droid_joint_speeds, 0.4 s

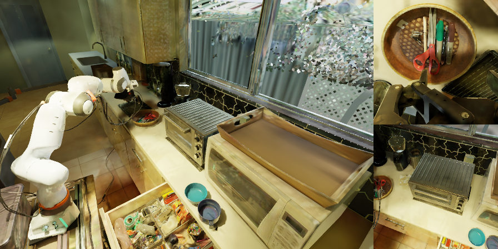R joints 43 33 5 -74 -7 128 7, 555 591 181, 26 23 -94, -69 73 -1, 88. Camera 301 -810 822, 40 76 -52, 89 -46 0

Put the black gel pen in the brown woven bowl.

[-0.01, 0.00, 0.00, 0.00, 0.00, 0.00, 0.00, 0.00]
